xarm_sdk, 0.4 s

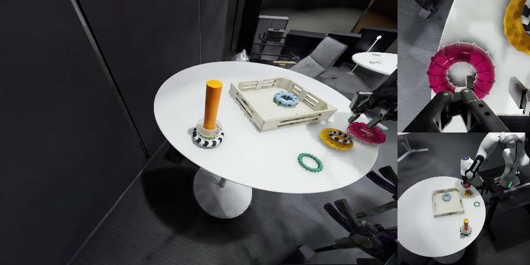R 424 -147 48, 0 1 -100, 78 63 0, 50. Camera 344 496 350, 62 -30 -72, -42 -91 1
arm.set_servo_cartesian([424.3, -146.6, 48.3, 179.9, -0.6, 129.1])
arm.set_gripper_position(480)

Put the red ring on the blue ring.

arm.set_servo_cartesian([425.5, -149.0, 33.1, 180.2, -0.3, 129.5])
